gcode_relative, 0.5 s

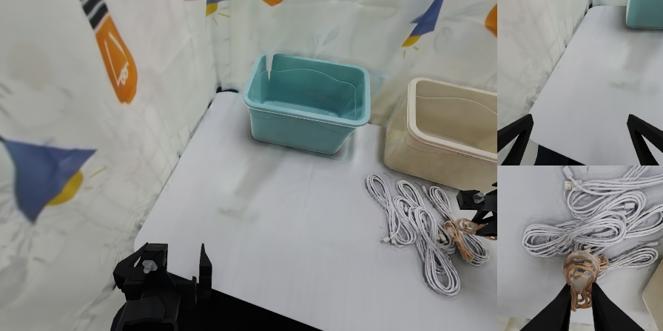R 327 -426 127, -2 0 -100, 98 -22 -2, 19. L 289 162 120, 85 7 -53, 1 -99 -12, 99. Base. Camera 218 24 557, 50 0 -86, 0 -100 0

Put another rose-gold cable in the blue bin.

T1 G91 G1 X4.4 Y3.4 Z6.7 A0.0 B-0.2 C-0.5 S0.0
